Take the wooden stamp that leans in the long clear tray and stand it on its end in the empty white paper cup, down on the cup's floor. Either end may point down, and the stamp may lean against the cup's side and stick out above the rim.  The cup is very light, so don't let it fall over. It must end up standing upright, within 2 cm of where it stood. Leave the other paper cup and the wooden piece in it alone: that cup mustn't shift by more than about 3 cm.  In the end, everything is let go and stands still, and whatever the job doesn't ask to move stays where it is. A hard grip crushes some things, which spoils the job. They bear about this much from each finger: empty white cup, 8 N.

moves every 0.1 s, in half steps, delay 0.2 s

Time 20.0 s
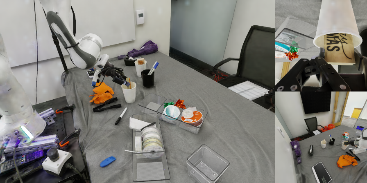C534 R481624453574567504492502600052e394484408

R492506503
R492506501
R494506499
R494506497
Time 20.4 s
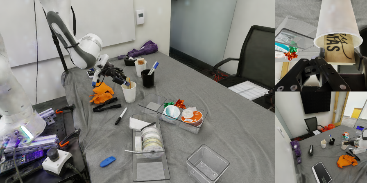C534 R481624454574567505492501600052e394484408

R496506497
R496504497
R496504497
R496504497
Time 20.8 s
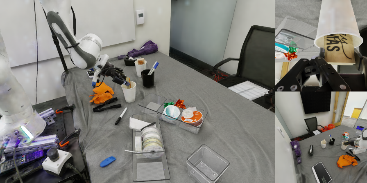C534 R481624454574567505492501600052e394484408

R496504497
R496504497
R496504497
R496504497
R496504497500500502523
R496504497500500502523
R496504497500500502523
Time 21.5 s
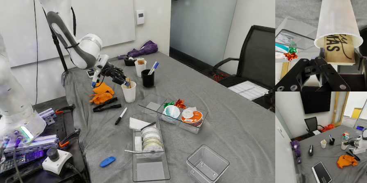C534 R480624454574567505492501600052e395484408

R502498500500500500516
R511488505502500498507
R513484506
R513484506
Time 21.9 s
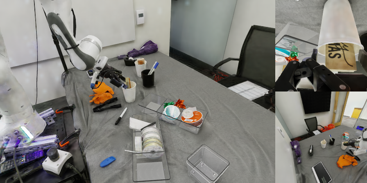C534 R478627453573569505492501600075e395485408

R509484505
R504488503
R502492502
R500496500
